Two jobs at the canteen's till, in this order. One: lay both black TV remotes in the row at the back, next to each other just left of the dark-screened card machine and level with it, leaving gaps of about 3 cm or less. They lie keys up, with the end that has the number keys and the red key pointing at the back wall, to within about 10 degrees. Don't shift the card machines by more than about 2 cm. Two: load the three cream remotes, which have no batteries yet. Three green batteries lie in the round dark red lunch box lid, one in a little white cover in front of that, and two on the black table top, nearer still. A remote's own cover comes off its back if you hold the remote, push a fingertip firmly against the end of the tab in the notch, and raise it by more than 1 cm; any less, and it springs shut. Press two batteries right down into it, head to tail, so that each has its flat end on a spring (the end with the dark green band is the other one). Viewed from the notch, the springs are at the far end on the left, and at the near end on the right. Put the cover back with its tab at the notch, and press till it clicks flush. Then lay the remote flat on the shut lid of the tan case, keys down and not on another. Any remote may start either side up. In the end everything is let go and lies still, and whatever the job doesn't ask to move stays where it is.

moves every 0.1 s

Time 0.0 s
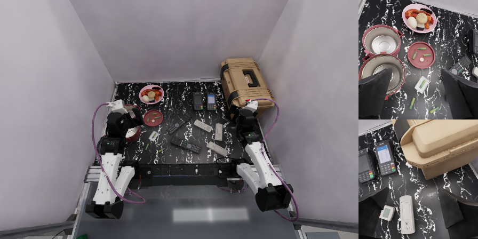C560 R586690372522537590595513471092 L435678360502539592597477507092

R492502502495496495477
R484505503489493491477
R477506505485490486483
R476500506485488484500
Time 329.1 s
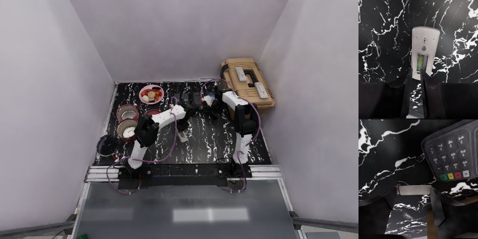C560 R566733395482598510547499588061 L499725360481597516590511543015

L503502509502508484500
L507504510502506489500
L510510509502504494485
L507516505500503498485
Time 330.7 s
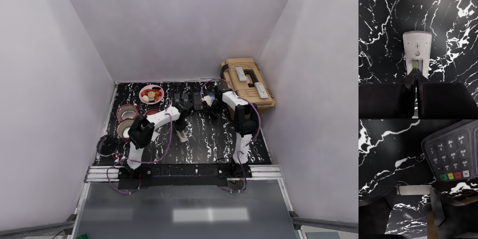C560 R566733395482598510547499588061 L501728362494598519593498538000

L499504500
hold
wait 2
L500502500
L500506500
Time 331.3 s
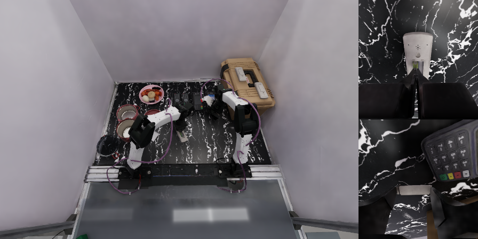C560 R566733395482598510547499588061 L500730362493598518593499537000

L500509500
L499511500
L500508501
L501504501
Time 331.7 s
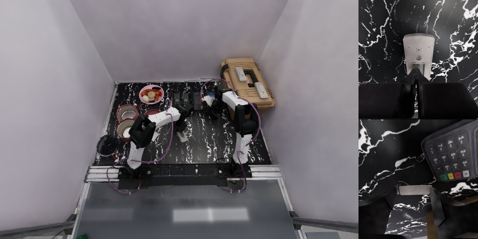C560 R566733395482598510547499588061 L500732362493598518593500537000

L501503501
L500503501
L498509499500500502500
L495515497498500503500
L493520495497499505500
L490526493496499507500
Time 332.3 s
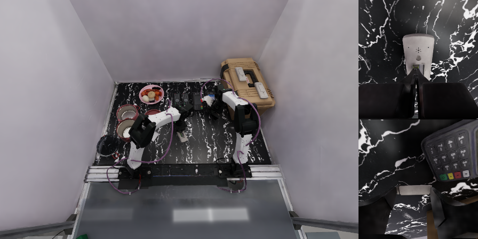C560 R566733395482598510547499588061 L500732362493598518593499537000

L488530491495499508500
L486533490494499509500
L485536489493499510500
L485535489493499510500
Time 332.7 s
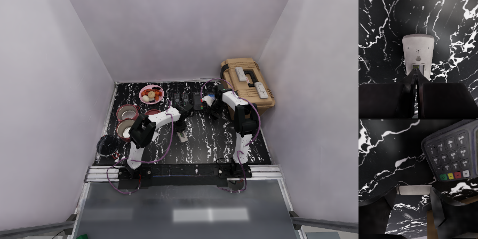C560 R566733395482598510547499588061 L500732362494598518593499537000

L484538488493499510500
L483540487492499511500
L482542486492499512500
L481541485491499512500
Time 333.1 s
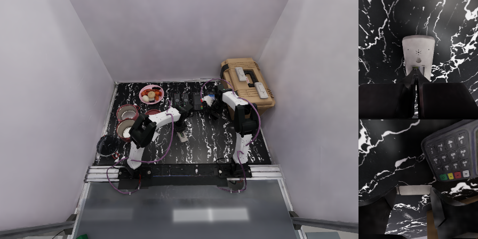C560 R566733395482598510547499588061 L500733362493598518593500537000

L480543484491499513500
L480543484491499513500
L480542485491499512500
L481541485492499512500
L481540485492499512500
L482541486492499512500
L482541486492499512500
L482541486492499512500
L482540486492499512500
L486525489494499509500
L491511493496500506500
L494499495497500504500
L498485498499500501500
L499476499
L499468499
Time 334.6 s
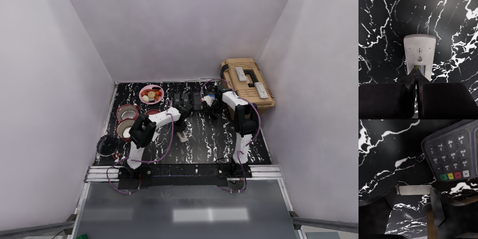C560 R566733395482598510547499588061 L500732362493598517593500537000

L500471500
L499478499
L481472504501507500521
L466461512502514499521
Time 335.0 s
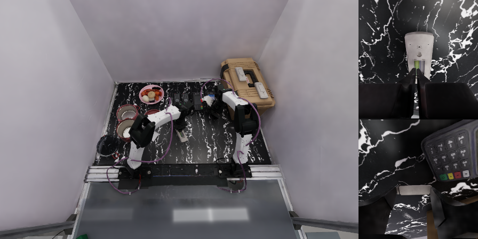C560 R566733395482598510547499588061 L499728363493598516594501535011

L455459519504517498519
L451462519505518498500
L454473514504519499500
L470484507502517500500
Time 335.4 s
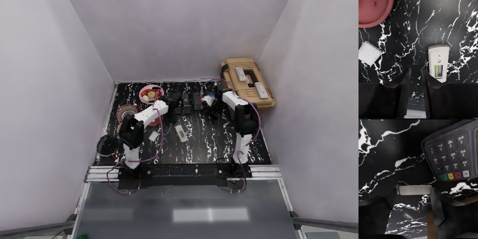C560 R566733395482598510547499588061 L483720369495598519597500523021

L473489510503517499500
L472489513505517498500
L465487518506518497500
L473484516507514497500
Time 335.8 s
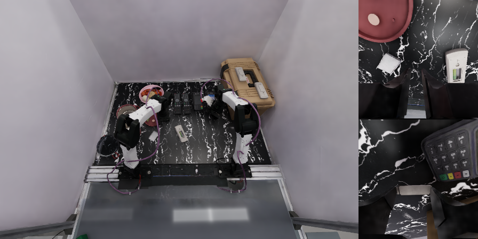C560 R566733395482598510547499588061 L474721372497598518599501512021

L474485518508515496500
L474489518508517497500
L468491520508518497500
L474490518508514497500
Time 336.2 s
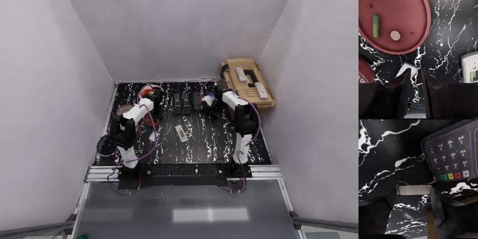C560 R566733395482598510547499588061 L461721377500598521600500499021

L475491519509515497500
L476492519509517497500
L470494522510519497500
L476493520509515498500
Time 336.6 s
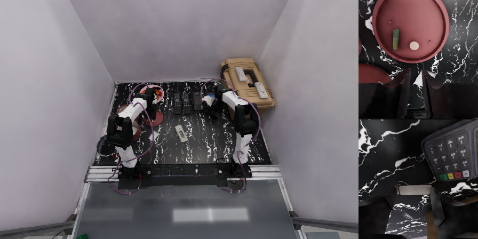C560 R566733395482598510547499588061 L451723381504597523599499488021

L480498518510515498500
L487502517510515498500
L487506516509515498500
L487503517509513498500
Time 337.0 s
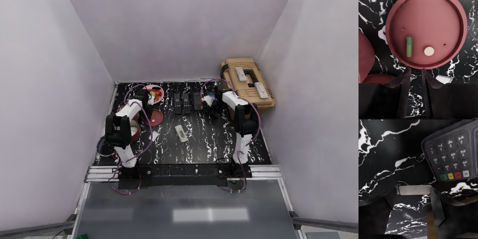C560 R566733395482598510547499588061 L445727383506597525597499477021

L490501518509511498500
L497499515507509498500
L502502511506506498500
L504504508505504497500
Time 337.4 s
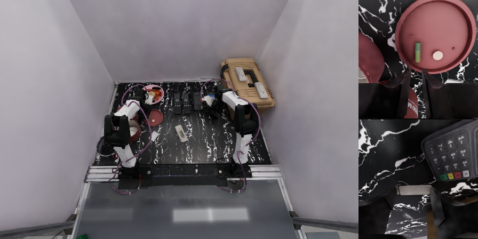C560 R566733395482598510547499588061 L441728386508595529595501470021

L504507506503503497500
L504506506503502497500
L504505508503501498500
L505506507503501498500
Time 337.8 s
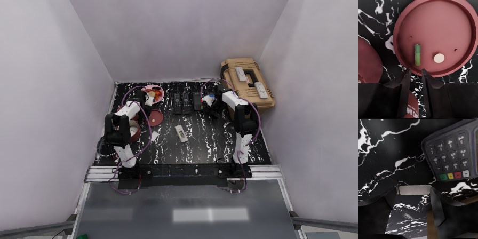C560 R566733395482598510547499588061 L441732386509595529595500469021

L505505506503501498500
L505502505503501498500
L504499506503501498500
L504497506503501498500
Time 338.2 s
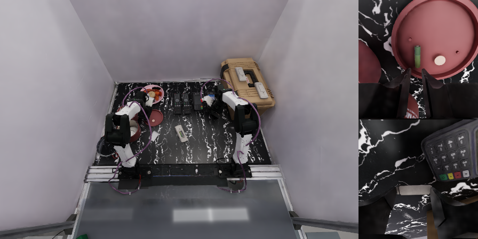C560 R566733395482598510547499588061 L441733386509595529595500469021

L505497506503501498500
L504497505503501498500
L504497505502501498500
L503497503
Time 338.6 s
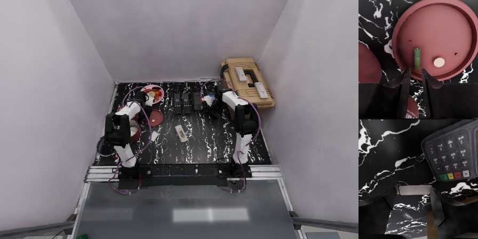C560 R566733395482598510547499588061 L441733387510595531595500468021

L503498502
L502498501
L501498502
L501498501
L501498501
L500498501
L500498501
L500498501
L500498501
L500498501
L500498501
L500498501
L500498501
L500498501
L500498501
L500498501
hold
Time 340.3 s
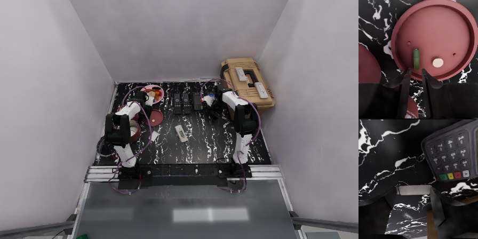C560 R566733395482598510547499588061 L442733388511594531595499468021

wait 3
L500504500
L500507500
L500510500
L500513501
L500514500
L500517499
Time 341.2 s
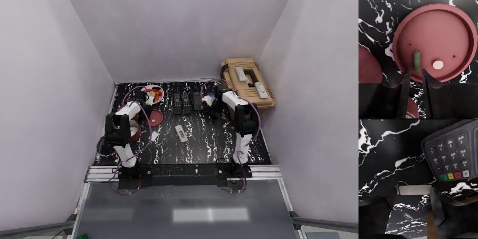C560 R566733395482598510547499588061 L442733389512594533595500468021

L500520498
L500521496
L500520494
L499517493
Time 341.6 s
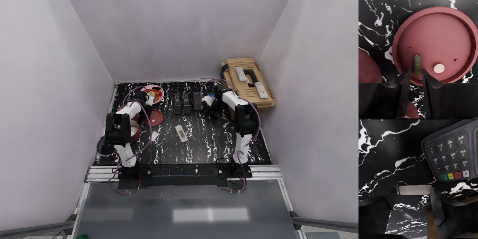C560 R566733395482598510547499588061 L442734390512593534595500468021

L499515494
L499514494
L500513494498499500479
L500508496498499500479
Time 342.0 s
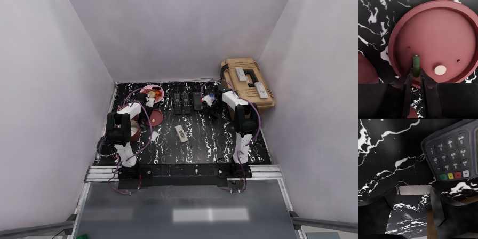C560 R566733395482598510547499588061 L442737389512594532595499468011

L500503499500499500487
L498502499500499501492
L498502499500499501492
L498502499500499501492
L498502499
L498502499
L498502499
L498502499
L498502499
L498502499
L498502499
L498502499
L499493499
L499484499
L499475499
L498467499
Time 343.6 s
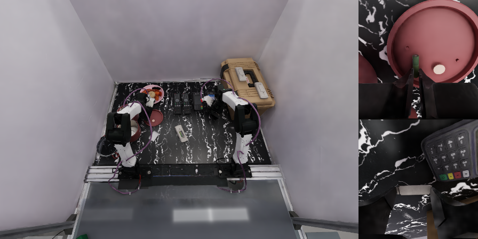C560 R566733395482598510547499588061 L442737388512594530595498468009

L512454493497494500492
L526444487495488499492
L538446480494485498492
L542455474494483498492
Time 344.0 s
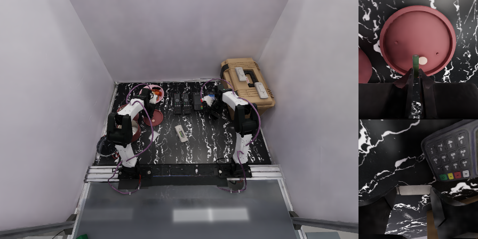C560 R566733395482598510547499588061 L449728387511595528596497472009

L537466471492482499492
L534473471492480499492
L534473474493480500492
L535475476494480500492
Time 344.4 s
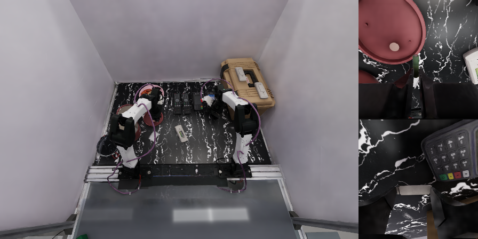C560 R566733395482598510547499588061 L464722379509597521599494485009

L536477476493480500492
L536481477493480500492
L535485476492480501492
L535490475492480502492
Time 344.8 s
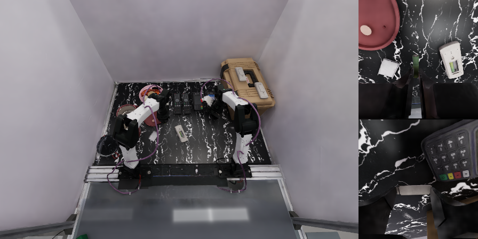C560 R566733395482598510547499588061 L477719373508598517600492499009

L535491475492480502492
L534490476492480502492
L534492477493480503492
L535493477493480503492
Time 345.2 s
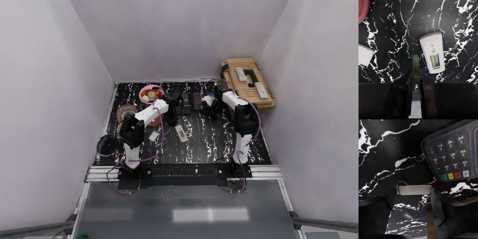C560 R566733395482598510547499588061 L489719367507599512599492511009

L534495477493480504492
L530501479493480504492
L523504482494481504492
L517506485495483504492
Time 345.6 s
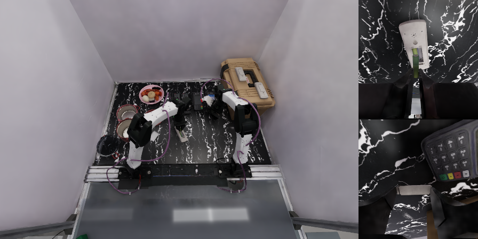C560 R566733395482598510547499588061 L501722361504600507597494524009

L513504488495485503492
L512500491497488503492
L507499494498491502492
L503499496498494501492
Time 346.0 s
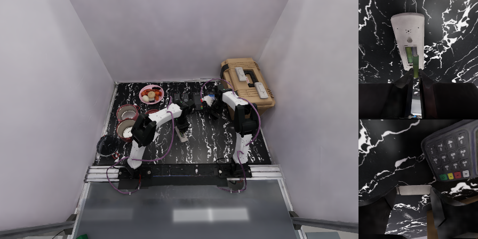C560 R566733395482598510547499588061 L505726358501600504594498534009

L500500497499495501492
L498502497499496501492
L498505496498497502492
L496507496498498502492
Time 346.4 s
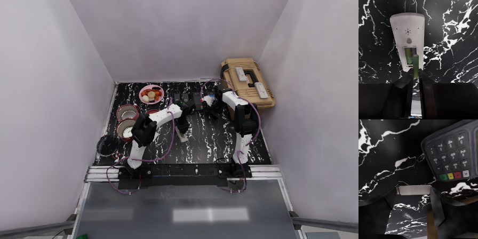C560 R566733395482598510547499588061 L506728358501600504593497536009

L497505497498498502492
L497502496498498502492
L497500496499498502492
L497498496
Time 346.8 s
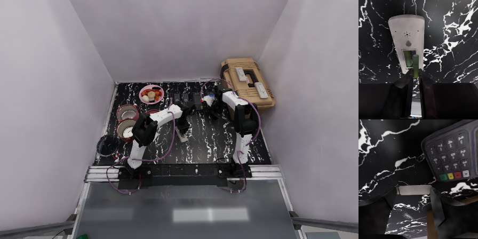C560 R566733395482598510547499588061 L506729358501600503593498536009

L496498496499498502492
L496497496498498502492
L496497496
L497497497
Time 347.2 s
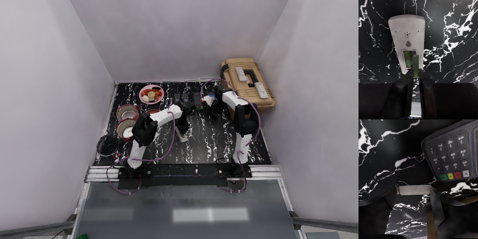C560 R566733395482598510547499588061 L506729358501600503593498537009

L497497497
L498497498
L499497499
L501497501
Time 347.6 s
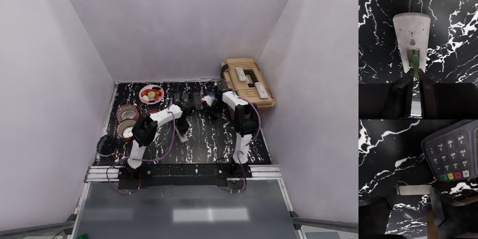C560 R566733395482598510547499588061 L505729357499600502593500538009

L502497502
L502497502
L502498502
hold
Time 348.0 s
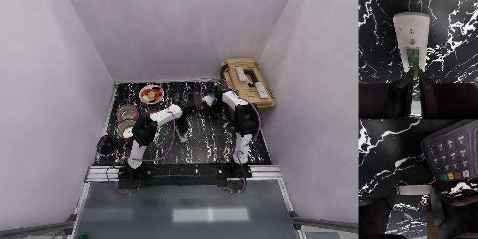C560 R566733395482598510547499588061 L505729357500600502593500538009

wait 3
L501502501
L502505501
L502507501
L502509501
L502512500
L501514500
L500514499
L499513498
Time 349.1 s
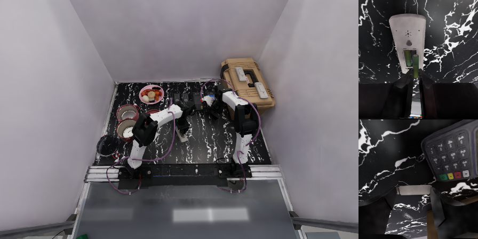C560 R566733395482598510547499588061 L506729358501600503593498538009

L497512498
L496512499
L494512501
L494512502
L494512501
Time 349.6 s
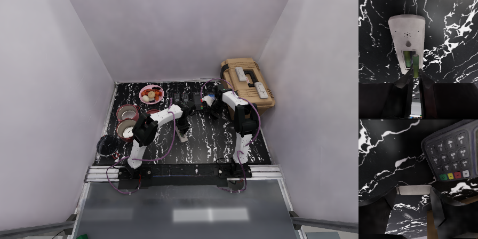C560 R566733395482598510547499588061 L506730358501600503593498538009

L495511500
L495510500
L495510500
L495510500
